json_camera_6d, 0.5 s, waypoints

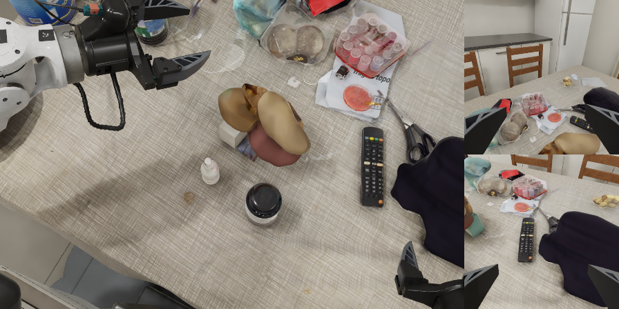R 321 155 718, 9 -56 83, 100 9 -5, 89. L -58 -176 676, 89 -26 38, 40 85 -34, 90. Camera 951, 0 -32 -95
{"right": {"position": [0.321, 0.155, 0.718], "rotation": [0.043, -0.826, -0.562, 0.995, 0.086, -0.049], "gripper": 0.089}, "left": {"position": [-0.058, -0.176, 0.676], "rotation": [0.234, -0.457, -0.858, 0.397, 0.851, -0.345], "gripper": 0.090}}

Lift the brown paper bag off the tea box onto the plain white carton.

{"right": {"position": [0.321, 0.155, 0.718], "rotation": [0.043, -0.826, -0.562, 0.995, 0.086, -0.050], "gripper": 0.089}, "left": {"position": [-0.048, -0.121, 0.735], "rotation": [0.446, -0.533, -0.718, 0.414, 0.835, -0.363], "gripper": 0.090}}
